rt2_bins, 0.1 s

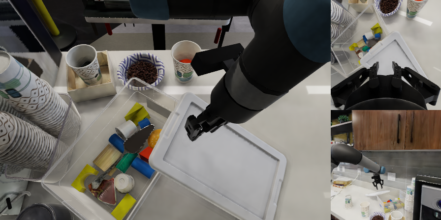R 687 95 173, 3 -26 -96, -45 86 -25, 43. Camera 848 20 579, -45 -1 -89, 0 100 -1

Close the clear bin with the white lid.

0 124 144 125 127 144 151 126
